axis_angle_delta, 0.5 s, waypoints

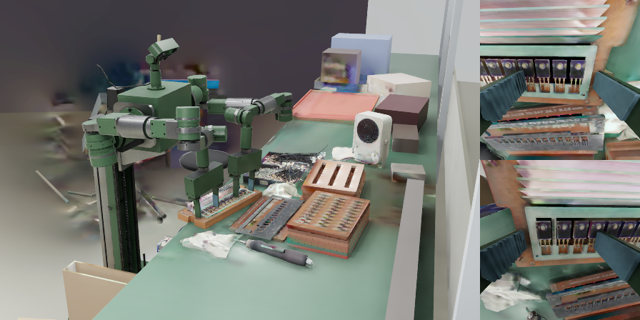R 268 -156 43, 3 8 -100, 30 95 9, 86. L 333 42 43, -2 -8 -100, 31 95 -8, 86. Camera 954 -1671 832, -33 88 -34, 94 35 0

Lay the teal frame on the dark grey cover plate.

right position: 0.4 0.8 0.1; rotation: 0.76 -0.02 0.65 0.7
left position: -0.4 -0.9 0.0; rotation: 0.20 0.01 0.98 0.4
